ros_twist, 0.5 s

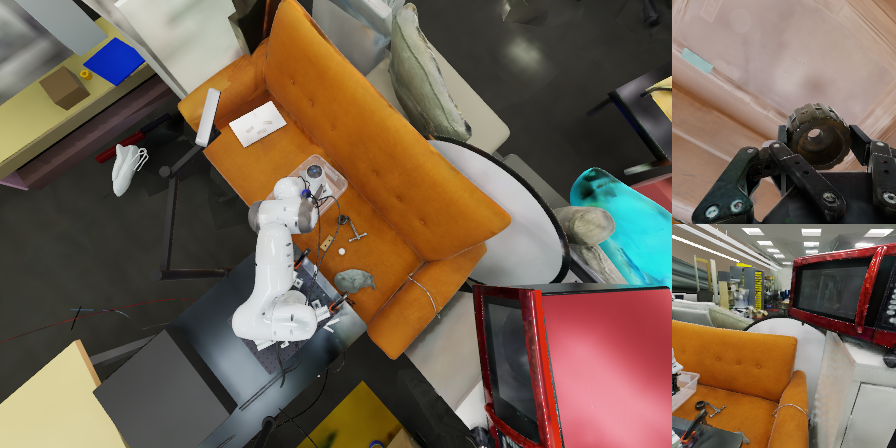R 458 364 81, 0 -2 -100, 77 64 -1, 62. Camera 242 -9 1575, 11 12 -99, 75 -67 0

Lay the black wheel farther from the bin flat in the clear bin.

twist: {linear: {x: -0.002, y: -0.001, z: -0.112}, angular: {x: 0.00, y: 0.00, z: 0.00}}
gripper: {position: 0.022}
